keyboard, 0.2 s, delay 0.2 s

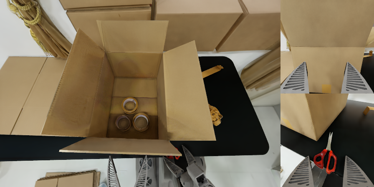R 175 684 -40, -29 74 60, 89 -1 45, 106. L -47 496 -46, -1 15 99, 100 0 1, 120. Camera 698, 0 91 40, 100 0 0

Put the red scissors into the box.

R> d1 r3 x1 L> x1
